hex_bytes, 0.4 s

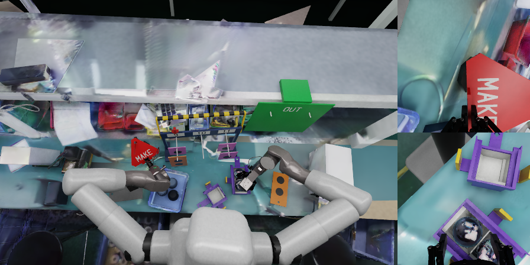R 256 1128 189, -30 91 -28, -68 0 73, 69. L -261 1119 309, -42 72 56, -42 -70 58, 5. Camera 1222, 2 92 39, 100 -2 0

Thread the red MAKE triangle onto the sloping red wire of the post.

8008008008008008000008028017FB7E87FD801915
